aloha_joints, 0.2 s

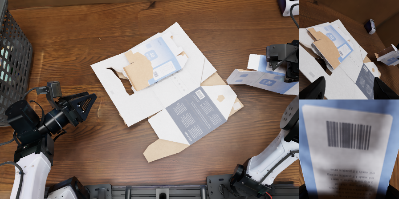R joints -32 112 98 -78 -4 -108, 320 -432 135, 2 6 -100, 96 -26 1, 62. L joints 18 59 22 5 62 -15, 280 182 181, 65 -72 -24, -42 -60 67, 51. Camera 9 -30 870, 33 4 -94, -7 -99 -7
[0.317, 1.038, 0.385, 0.095, 1.089, -0.261, 0.50, -0.552, 1.955, 1.713, -1.366, -0.073, -1.882, 0.60]

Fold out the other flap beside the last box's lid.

[0.326, 1.011, 0.400, 0.096, 1.107, -0.247, 0.49, -0.628, 2.037, 1.807, -1.357, -0.003, -1.831, 0.57]
